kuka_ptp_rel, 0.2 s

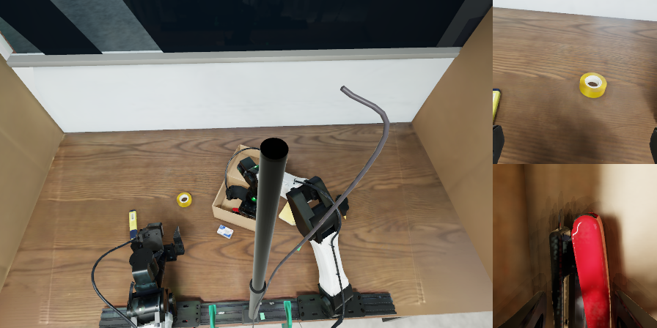R joints 29 124 87 -52 -17 -36, 324 -7 28, -15 25 -96, 90 -36 -23, 46. L joints 8 1 9 -29 6 -1, 217 262 154, 93 3 -36, 5 -100 6, 93. Camera -119 28 1008, 56 -4 -83, -5 -100 1

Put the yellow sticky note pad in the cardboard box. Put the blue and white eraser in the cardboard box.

R: PTP_REL {A1 -0.13, A2 -1.84, A3 2.76, A4 -4.53, A5 -0.22, A6 -0.04}
L: PTP_REL {A1 -11.03, A2 5.01, A3 1.29, A4 1.35, A5 -8.29, A6 -2.38}
